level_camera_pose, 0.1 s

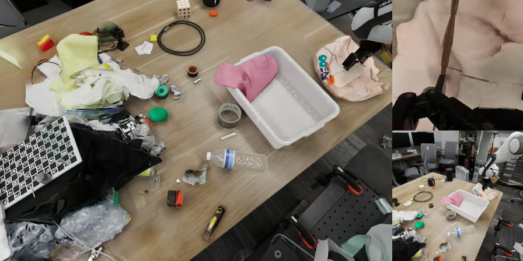R 611 773 664, 0 100 0, -86 0 -51, 84. Camera 826, 0 89 45, 100 0 0
R653693416500600500414500449084

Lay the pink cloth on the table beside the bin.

hold
